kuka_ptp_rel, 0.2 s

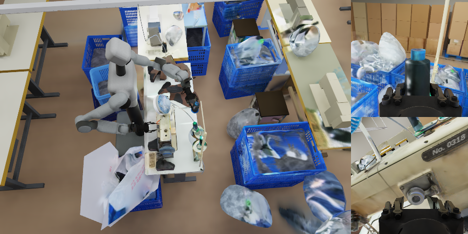R joints 42 -71 -142 123 47 21 -15, 224 -250 137, 94 17 -31, 0 -88 -48, 53. L joints 7 -78 19 -88 -45 41 17, 557 -241 417, 33 -91 -26, -93 -36 8, 51. Camera 350 -1190 2148, 2 45 -89, 100 -7 -1

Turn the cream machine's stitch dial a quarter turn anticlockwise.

R: PTP_REL {A1 -1.69, A2 0.00, A3 0.49, A4 0.18, A5 0.49, A6 1.15, A7 -1.03}
R: GRIP(54.4)
L: GRIP(10.4)
